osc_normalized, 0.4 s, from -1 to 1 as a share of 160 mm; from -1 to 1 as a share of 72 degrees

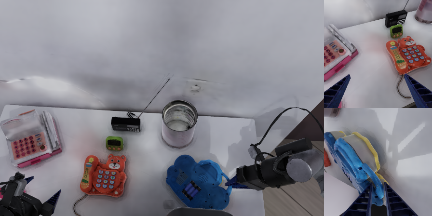R 309 -179 62, 3 59 -80, -9 -80 -59, 24. L 247 429 151, 77 -28 -58, -34 -94 0, 103. Camera 48 50 1053, 49 3 -87, 6 -100 1

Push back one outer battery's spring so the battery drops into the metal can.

[-0.033, -0.015, 0.005, 0.244, -0.177, -0.073, 0.55, 0.000, 0.000, 0.000, 0.000, 0.000, 0.000, -1.00]
